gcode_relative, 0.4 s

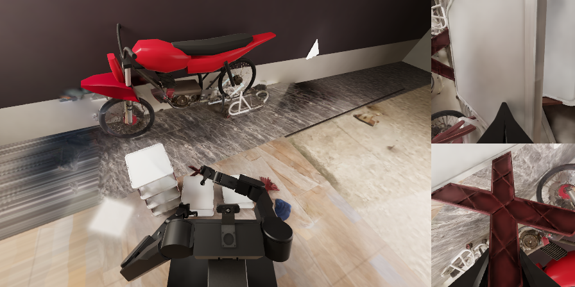R 543 134 320, 70 45 -56, -1 78 62, 31. L 305 240 193, 74 -25 -62, -63 5 -78, 0. Camera -123 65 1420, 64 -2 -77, -1 -100 2

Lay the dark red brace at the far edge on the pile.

T1 G91 G1 X1.1 Y2.7 Z15.9 A-0.4 B0.0 C0.0 S0.0
T2 G91 G1 X0.0 Y0.0 Z0.0 A0.0 B0.0 C0.0 S0.1
